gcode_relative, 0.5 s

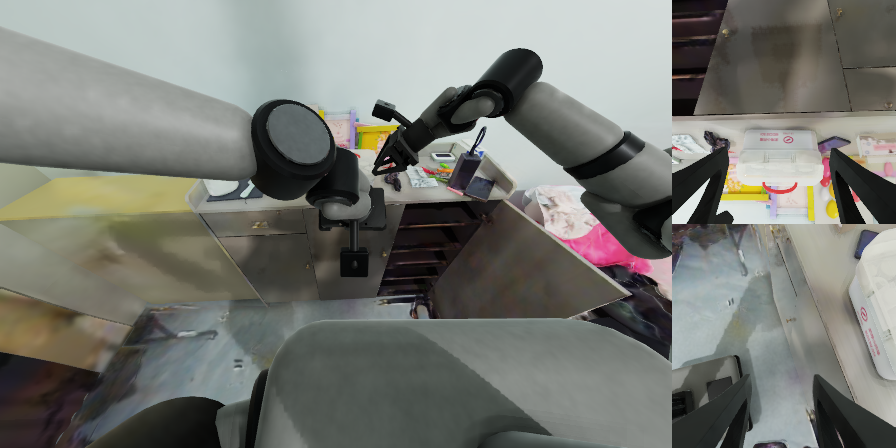R 496 -38 209, 17 65 -74, 97 -26 -1, 40. L 343 38 177, 53 0 -85, 1 100 0, 69. Base. Camera 67 61 452, 69 2 -72, 0 -100 -2

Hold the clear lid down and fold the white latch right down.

T1 G91 G1 X0.0 Y0.0 Z0.0 A0.0 B0.0 C0.0 S39.7
T2 G91 G1 X0.0 Y0.0 Z0.0 A0.0 B0.0 C0.0 S69.5
M100 (base) 24.5 -1.6 0.0
